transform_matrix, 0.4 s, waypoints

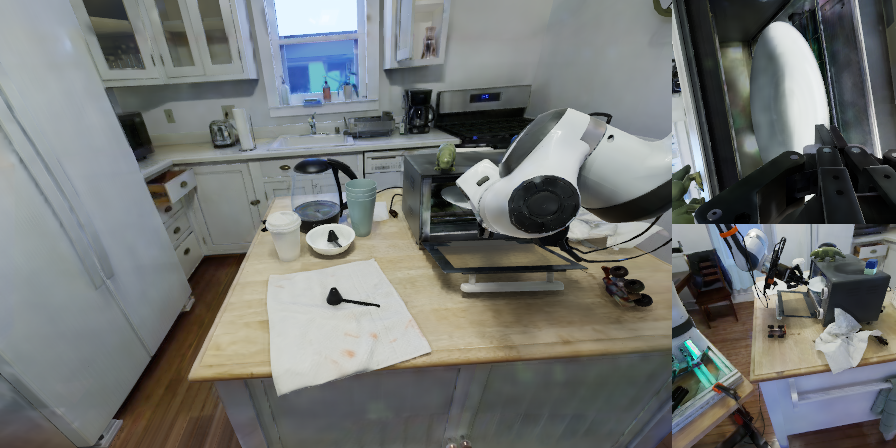R 561 -149 128, 49 -76 -43, -22 37 -90, 3. Camera 316 473 417, 71 -53 -46, -63 -77 -7
matrix: -0.845 -0.223 0.486 0.561 -0.535 0.373 -0.758 -0.149 -0.012 -0.901 -0.434 0.128; gripper: 0.003

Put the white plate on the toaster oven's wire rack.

matrix: -0.834 -0.246 0.495 0.603 -0.552 0.354 -0.755 -0.171 0.011 -0.903 -0.430 0.126; gripper: 0.000
